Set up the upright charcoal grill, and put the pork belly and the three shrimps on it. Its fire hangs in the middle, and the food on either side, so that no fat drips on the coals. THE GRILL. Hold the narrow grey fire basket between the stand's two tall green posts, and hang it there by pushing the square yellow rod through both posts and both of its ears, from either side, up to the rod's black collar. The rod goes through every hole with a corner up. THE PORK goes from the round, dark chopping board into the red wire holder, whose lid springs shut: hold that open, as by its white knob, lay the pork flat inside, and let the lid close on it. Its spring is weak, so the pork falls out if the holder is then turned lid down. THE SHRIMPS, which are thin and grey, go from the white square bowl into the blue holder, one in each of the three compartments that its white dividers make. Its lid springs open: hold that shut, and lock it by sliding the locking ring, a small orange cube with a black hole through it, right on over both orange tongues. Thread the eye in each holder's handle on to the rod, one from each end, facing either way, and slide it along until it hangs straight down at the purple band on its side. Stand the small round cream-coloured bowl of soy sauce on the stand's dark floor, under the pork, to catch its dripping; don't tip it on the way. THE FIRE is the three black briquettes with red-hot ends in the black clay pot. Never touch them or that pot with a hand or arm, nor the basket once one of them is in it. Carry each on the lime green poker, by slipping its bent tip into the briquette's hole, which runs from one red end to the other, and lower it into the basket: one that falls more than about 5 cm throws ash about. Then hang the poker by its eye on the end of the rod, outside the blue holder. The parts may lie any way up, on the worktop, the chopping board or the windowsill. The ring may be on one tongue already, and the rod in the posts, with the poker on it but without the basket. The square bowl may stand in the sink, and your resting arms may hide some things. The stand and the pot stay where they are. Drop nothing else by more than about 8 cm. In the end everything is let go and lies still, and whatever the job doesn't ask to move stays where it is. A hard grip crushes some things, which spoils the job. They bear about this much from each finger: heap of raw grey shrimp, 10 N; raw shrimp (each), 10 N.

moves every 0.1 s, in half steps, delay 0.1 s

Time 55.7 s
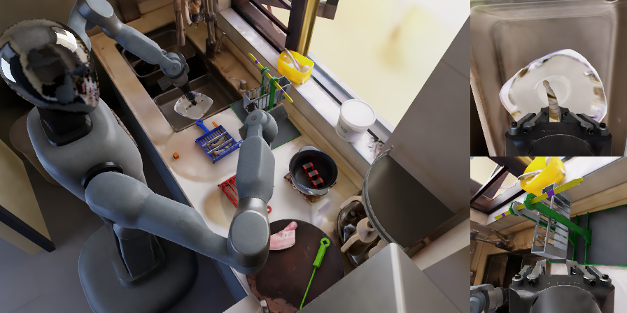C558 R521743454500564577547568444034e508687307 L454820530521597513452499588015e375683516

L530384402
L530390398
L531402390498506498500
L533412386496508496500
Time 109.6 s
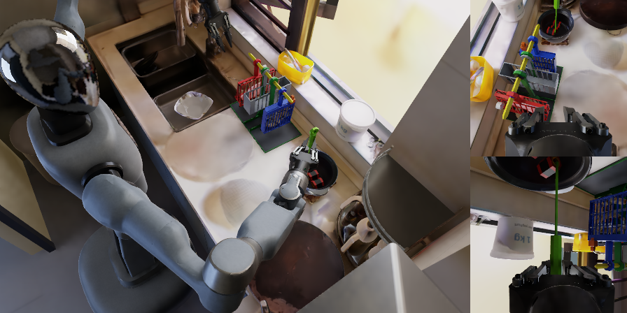C558 R568736418540519590408507539020e495675286 L497711498534589471427505432032e383646503

R466402501507498489490e459520450
R459404510507498489490e461524454
R436406527508496495490
R422410540508494497490
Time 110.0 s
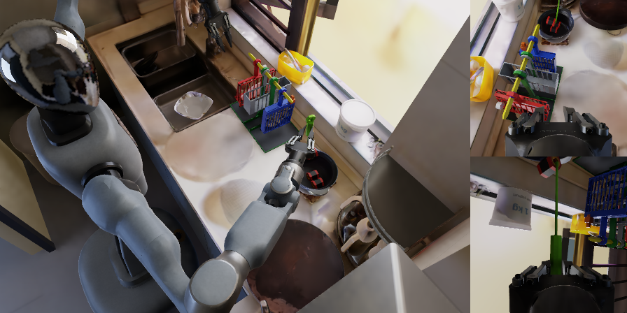C558 R561719418540514590409511539020e487677277 L497711498534589471427505432032e383646503

R412408547508492499490
R412412547508492499490
R412410545508492499490
R410412545508494499490
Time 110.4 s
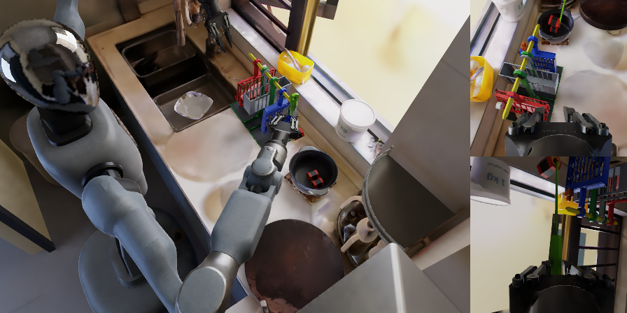C558 R546702426537509592407510536020e484678275 L497711498534589471427505432032e383646503

R414412549506496499490
R413416555504494500490e518484518
R418416561502498500490e527474531
R422424562
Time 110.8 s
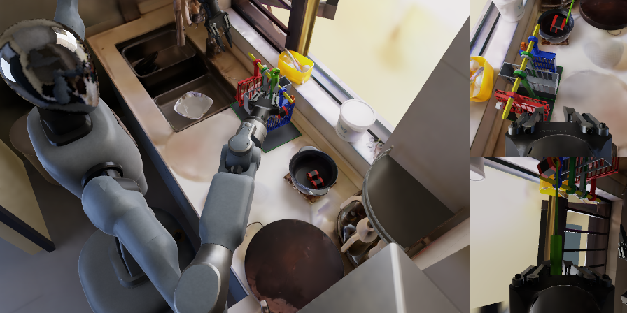C558 R531685436536506593407508536020e486674278 L497711498534589471427505432032e383646503

R423432572498500500490
R433434573496504502490
R448458580
R462478580496498498490e539452589
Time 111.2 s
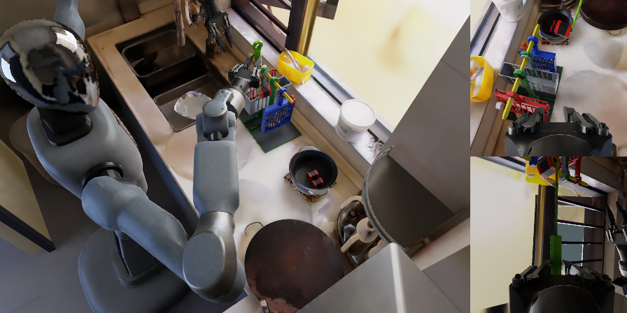C558 R518672450538509592408506538020e494662290 L497711498534589471427505432032e383646503

R490518583494496501490e541476586
R505540586494494501490
R521566586492492501490
R525574588492490499490
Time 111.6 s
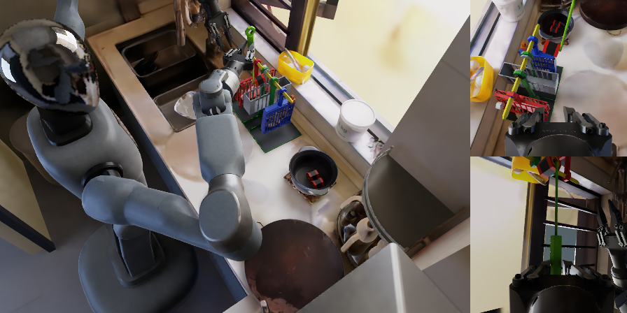C558 R515676467535512593406508534020e501656307 L497711498534589471427505432032e383646503

R527576566494492499490
R521572544496494500490e527532548
R512554521e519532524
R503536508
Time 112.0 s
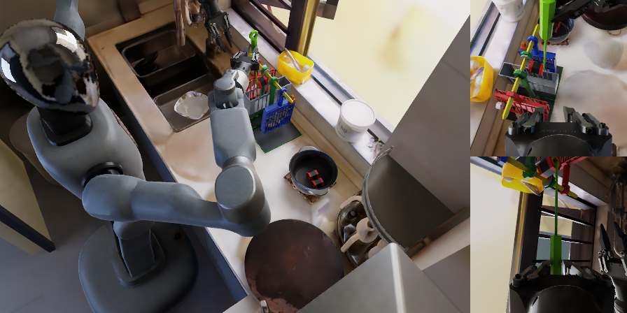C558 R519691478530516594405510529020e507659319 L497711498534589471427505432032e383646503

R498512502
R498506502
hold
hold
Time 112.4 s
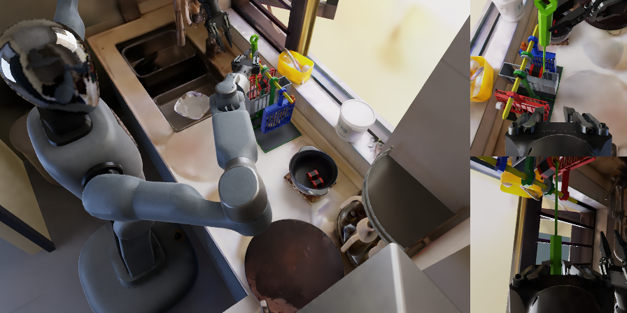C558 R519693479530516594405509529020e508661320 L497711498534589471427505432032e383646503

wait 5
R502510502
R506520503
R515542507498500504490
R523556512497500506490
R527566513497500506490
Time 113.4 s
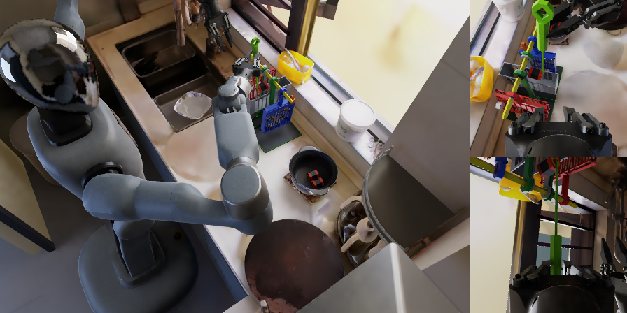C558 R521699480529516594404508528020e509663322 L497711498534589471427505432032e383646503

R527564513
R527564513496500504490
R525564514497500506490e514540519
R532544515497502506490e512536515
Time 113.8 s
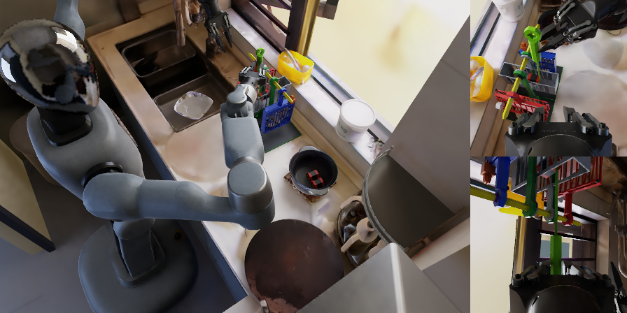C558 R527713483529519594404505528020e511668327 L497711498534589471427505432032e383646503

R536530518497502506490
R528512515498500504490
R519514508
R494510497498500504490
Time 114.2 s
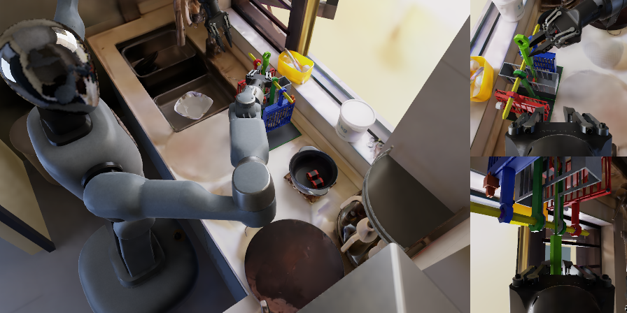C558 R531717486528522593404503529020e512672329 L497711498534589471427505432032e383646503

R475504486
R462500480
R460498480498500502490
R468500485
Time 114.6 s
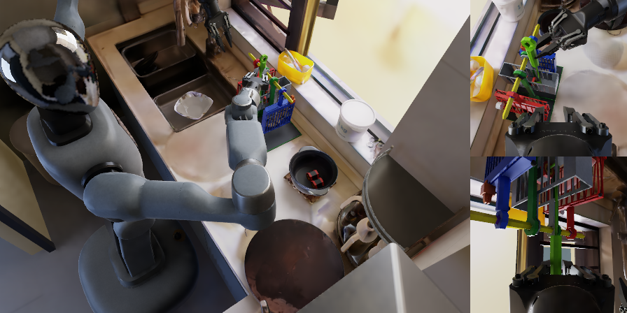C558 R527719483528523593404501529020e512672328 L497711498534589471427505432032e383646503

R479500490
R491500495
R498498496
hold
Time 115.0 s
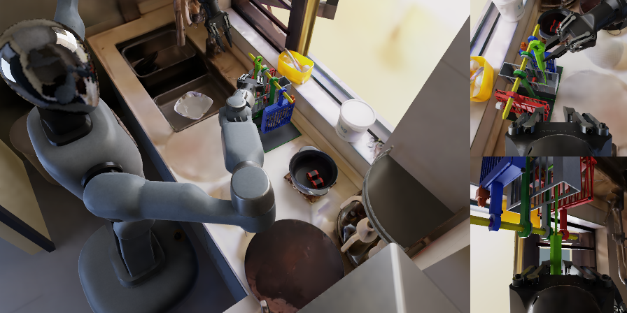C558 R523719482528524593404501529020e512672326 L497711498534589471427505432032e383646503

hold
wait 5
R498486500
R496472498
R492440499504498496490
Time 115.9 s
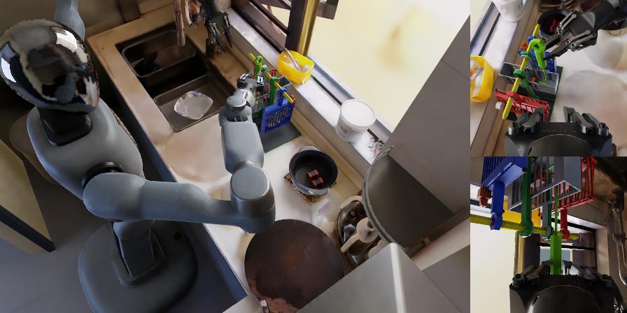C558 R524718481528525593404501529020e512671325 L497711498534589471427505432032e383646503

R490420497505498493490
R485402489507500493490
R482394482508500495490
R481392452509498509490e481502428
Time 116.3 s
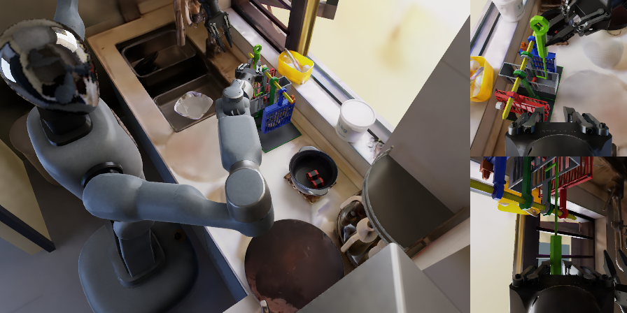C558 R522702479529521594404503529020e509667320 L497711498534589471427505432032e383646503

R482394425512498521490e474520400
R503420411514500521490
R513446412512502515490
R547490407509510507490
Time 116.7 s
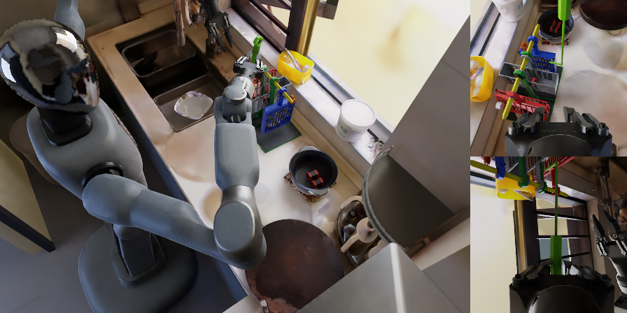C558 R521685464526517595405490528020e504669303 L497711498534589471427505432032e383646503

R565516407508512499490
R579548406504514500490
R583556407502514500490e457558432
R579564410500512498490e456554438
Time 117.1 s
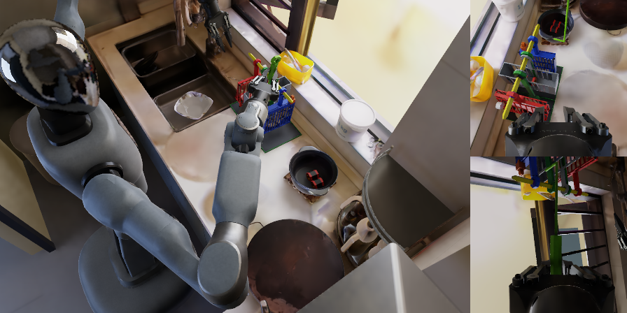C558 R534688445534513593407488535020e495677286 L497711498534589471427505432032e383646503

R579570410498510496490
R575576410493506495490
R574584412489504495490
R572588412487502495490
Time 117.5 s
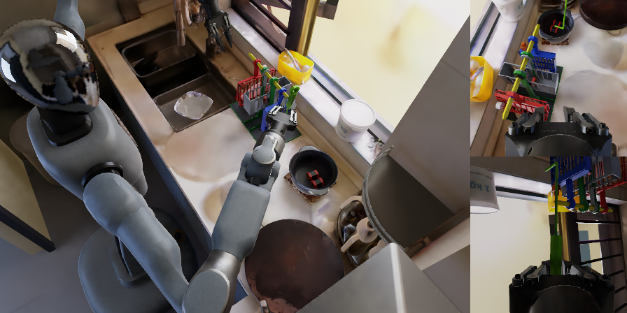C558 R548702428538514591408493539020e486685275 L497711498534589471427505432032e383646503

R572592412485500495490
R570592415486500497490
R566590419488500497490
R545586447494502497490
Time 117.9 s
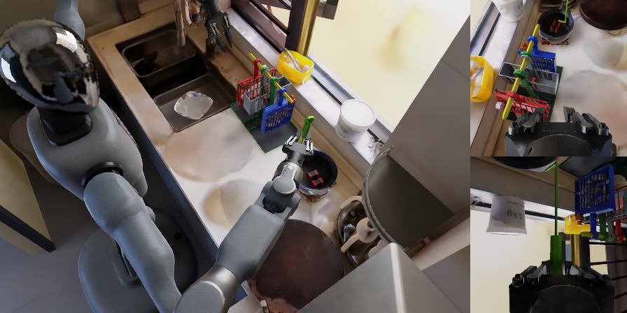C558 R560719411537521590407500538020e481687271 L497711498534589471427505432032e383646503

R525584473
R504582496
R502578498
R502566498e513516511
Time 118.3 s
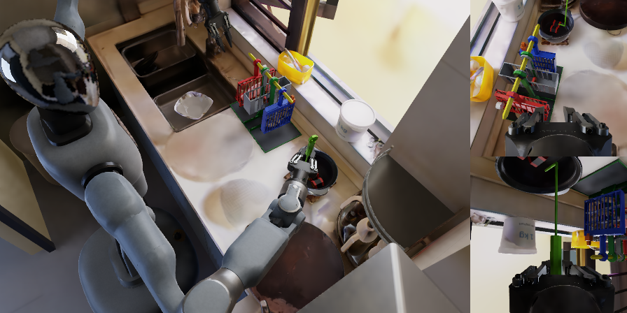C558 R564735407538522590408502539020e483688272 L497711498534589471427505432032e383646503

R504554498e511518509
R504534500
R502522500
R502508502
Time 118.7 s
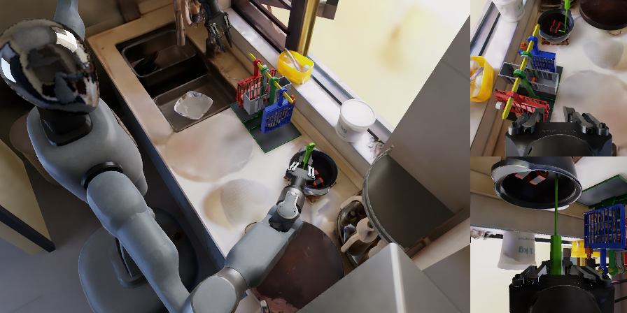C558 R565744406538523590408502539020e485690274 L497711498534589471427505432032e383646503

R502506502
hold
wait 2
R508504503498498500490
R515504505498496500490
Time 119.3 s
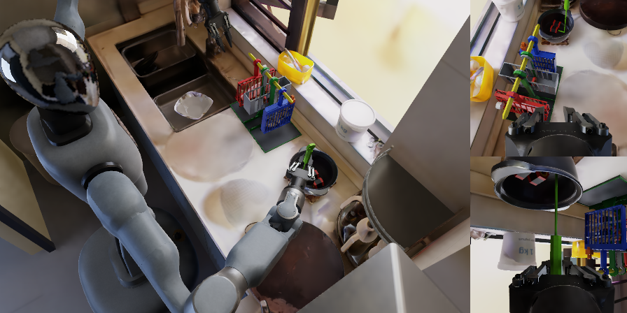C558 R565745407538523590408502539020e486690275 L497711498534589471427505432032e383646503

R527500509
R538494514
R538492516
R537492512
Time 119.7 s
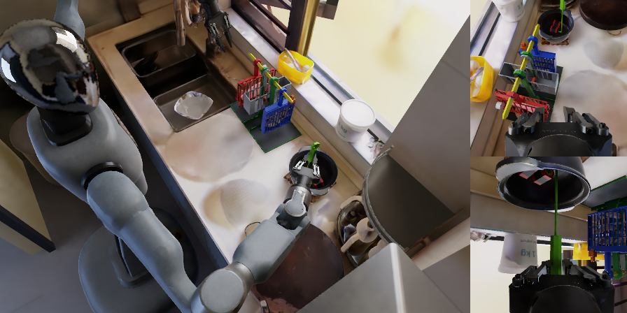C558 R570746409536524590407502537020e489691278 L497711498534589471427505432032e383646503

R517478504502500496490
R500462498503500492490
R485434493505500489490
R481410494507500487490
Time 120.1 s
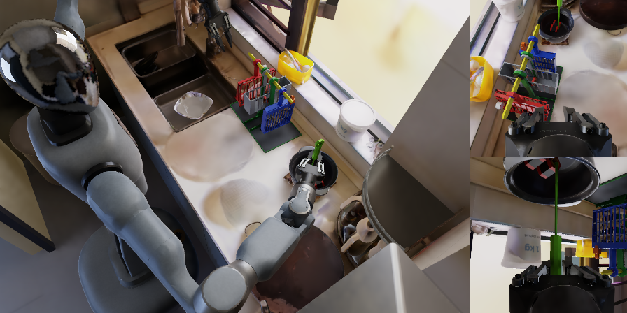C558 R572742409537522590407504537020e489690278 L497711498534589471427505432032e383646503

R478396496509500487490
R474400499507498487490
R456410523505494493490
R442416544506490497490
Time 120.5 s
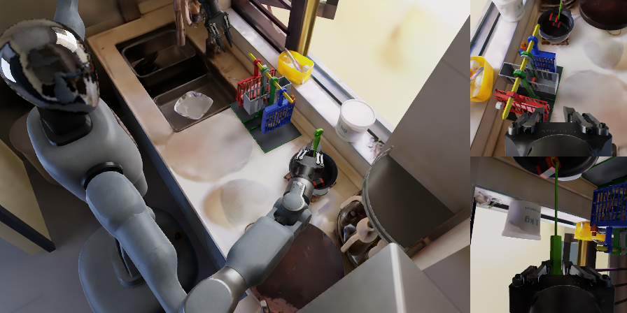C558 R568724408538515591408510537020e483689273 L497711498534589471427505432032e383646503

R426422566506486501490
R425428570504484502490
R419428576504482502490
R419428574504484504490e520508518
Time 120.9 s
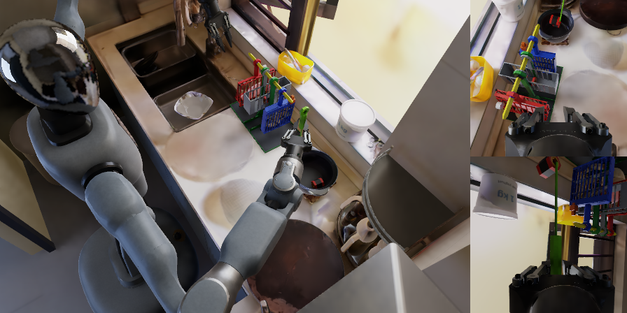C558 R554710420530513595405508529020e484688273 L497711498534589471427505432032e383646503

R419430573504484504490e524510522
R417434573504484504490
R423438576505486506490
R426432580505488508490
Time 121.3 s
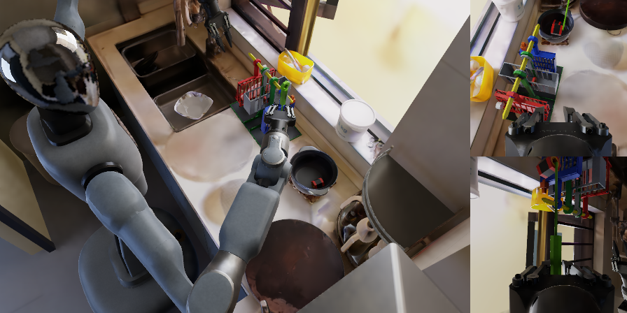C558 R539698435519512597402504519020e489689278 L497711498534589471427505432032e383646503

R430436585505490510490
R435438589505492510490
R443458594500500504490
R450470598498506498490e557506589
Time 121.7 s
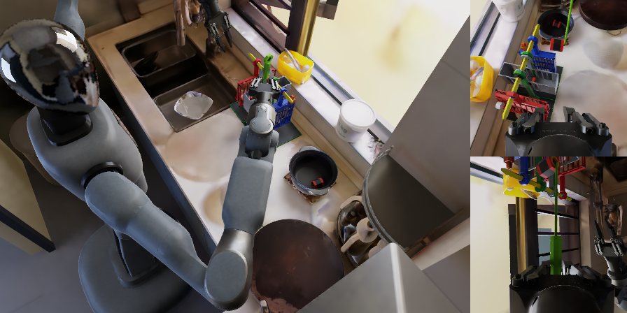C558 R526687452514511598401496515020e499687290 L497711498534589471427505432032e383646503

R454494605493512489490e559508609
R463512610490520483490
R468530586490516485490
R474538559493508491490
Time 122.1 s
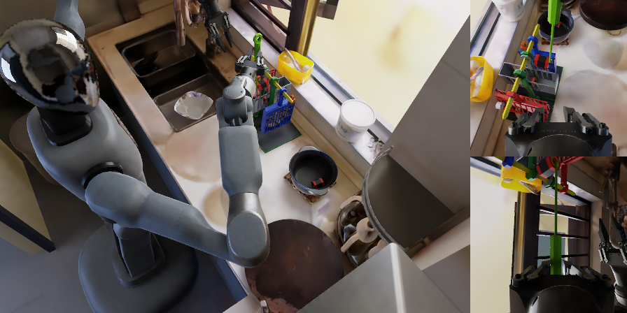C558 R520687473526514595404505526020e510687310 L497711498534589471427505432032e383646503

R495536527496504496490
R497532510
R504514500
R502506498
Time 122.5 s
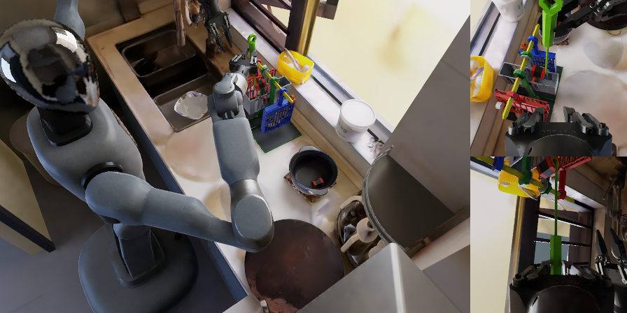C558 R518693478529516594404509528020e512688318 L497711498534589471427505432032e383646503

hold
hold
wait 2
R500512502
R500526502502500502490
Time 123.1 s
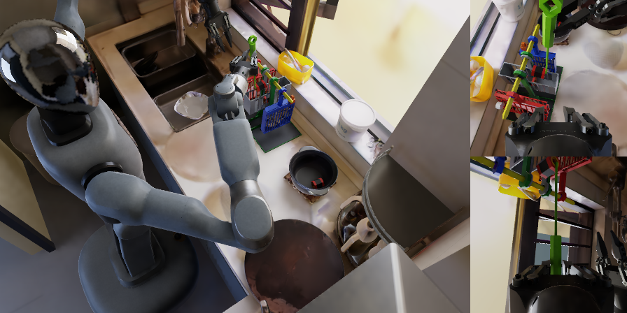C558 R518694478529516594405509528020e512689318 L497711498534589471427505432032e383646503

R502556504498500504490
R507572505497500506490
R511578507495500507490
R511578507495500507490
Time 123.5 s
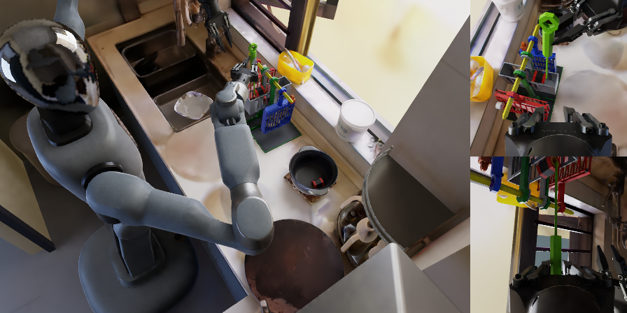C558 R519704479529517594404507528020e512692319 L497711498534589471427505432032e383646503

R515564509497500506490
R521552512e501530512
R534528519498502502490e502522516
R542512522
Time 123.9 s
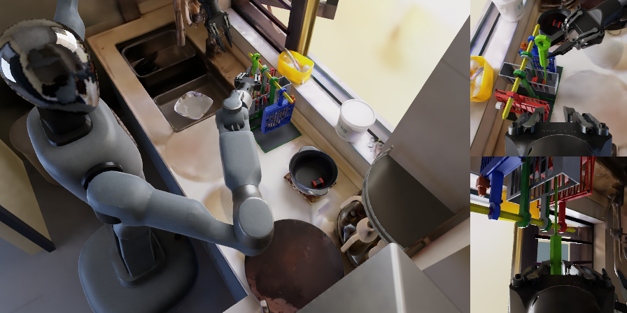C558 R522716481528520594404504528020e512696320 L497711498534589471427505432032e383646503

R547500525500500502490
R549502523
R536504516498502502490
R523508510498502504490
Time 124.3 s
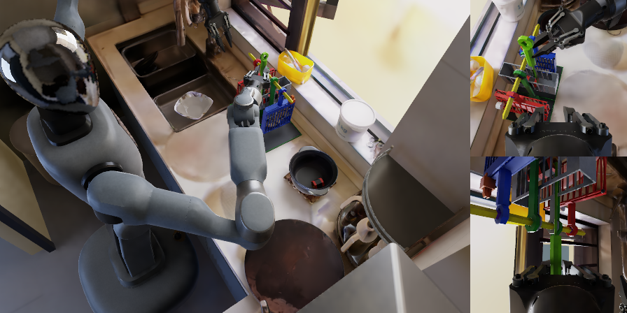C558 R530717485528521594404503528020e513698324 L497711498534589471427505432032e383646503

R496506498
R479502488498500502490
R464502482
R460500480498500502490
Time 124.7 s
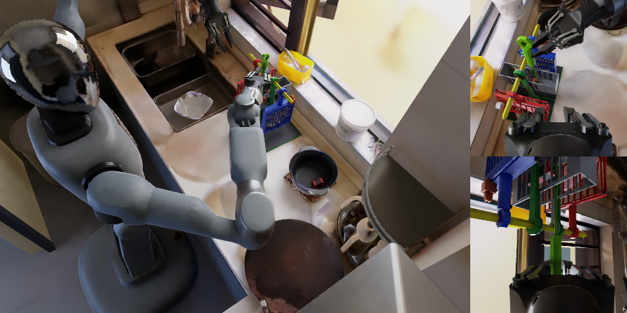C558 R529718484528523593404501528020e513698324 L497711498534589471427505432032e383646503

R468500485
R477500492
R491502495
hold
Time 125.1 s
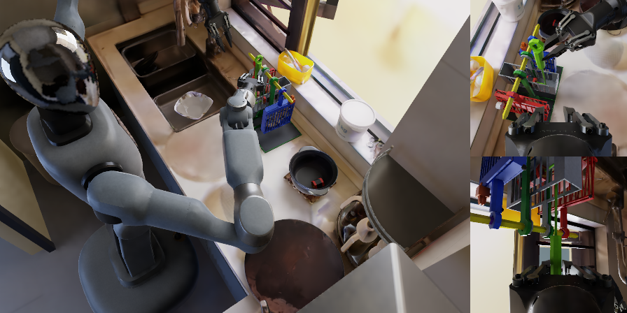C558 R524718482528523593404501528020e512698322 L497711498534589471427505432032e383646503

hold
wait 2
R500484500
R498468498
R494432497504500496490
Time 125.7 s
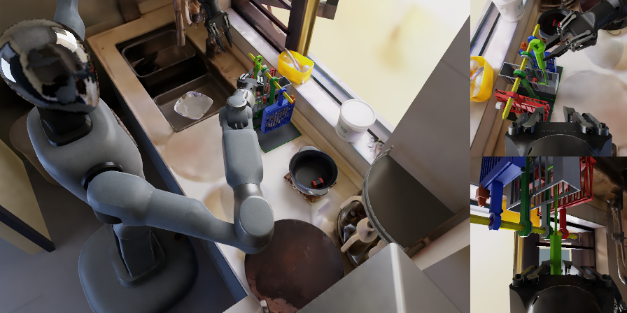C558 R523717481528524593404500528020e512697321 L497711498534589471427505432032e383646503

R489412495505500491490
R486396481510502497490
R485394469515504507490
R497404434525508528490e479514434
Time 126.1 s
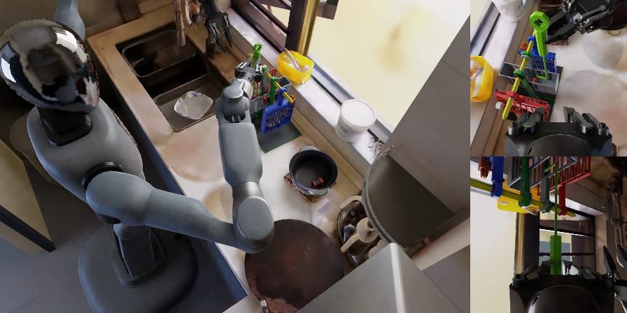C558 R522701478529520594405500530020e512693317 L497711498534589471427505432032e383646503

R506416405533512547490e466528407
R533468386524514536490
R541502389514512517490
R557540388503512506490
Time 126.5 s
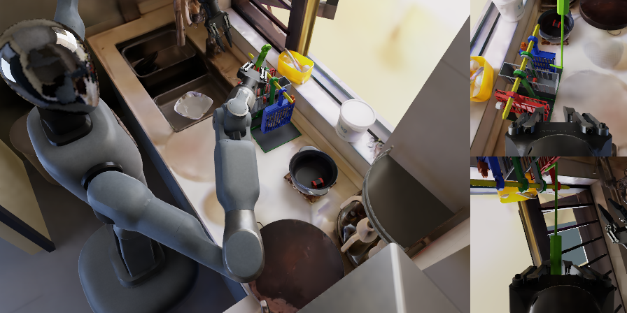C558 R526688459534510594411472535020e505696300 L497711498534589471427505432032e383646503

R563550389498510498490
R571560388493510495490
R574566392491508493490e428494421
R576568394489504491490e433492434
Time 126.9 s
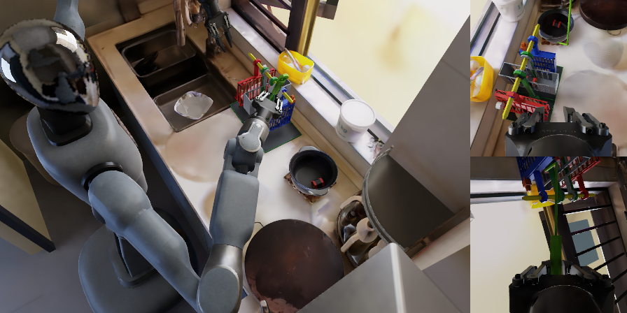C558 R538698437540511591413474541020e491695280 L497711498534589471427505432032e383646503

R580572395487502489490
R586574395482500486490
R586578397480498484490
R588578399480496484490
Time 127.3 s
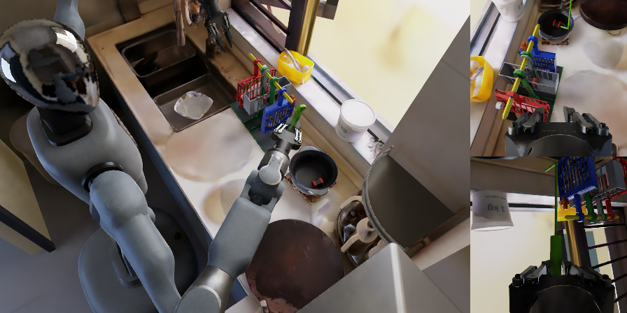C558 R553711417540516590410487542020e480692270 L497711498534589471427505432032e383646503

R586580401480496484490
R563582429487500489490
R538584458492502497490
R509586487
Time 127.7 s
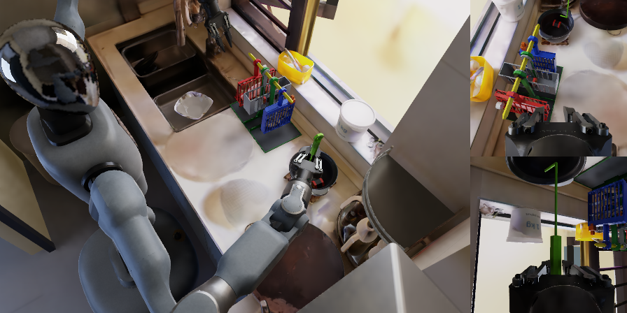C558 R566726401540522589409501541020e477691268 L497711498534589471427505432032e383646503

R504580496
R500570498
R502560498
R502540500
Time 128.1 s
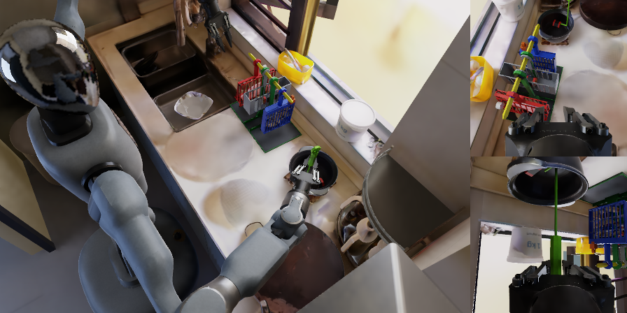C558 R567740400539523589408501540020e480693270 L497711498534589471427505432032e383646503

R500528500
R502512500
R502506500
hold
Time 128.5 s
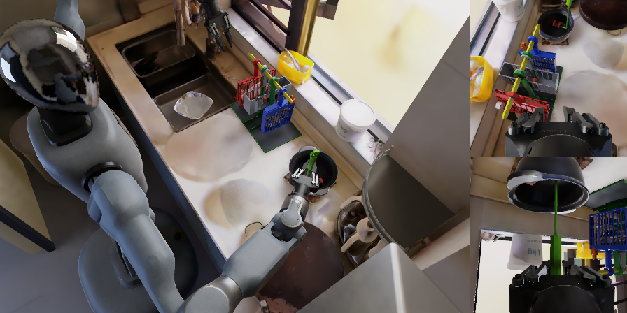C558 R567745400540523589409501540020e481694271 L497711498534589471427505432032e383646503

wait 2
R506504497
R513506493
R524504496
R530502503
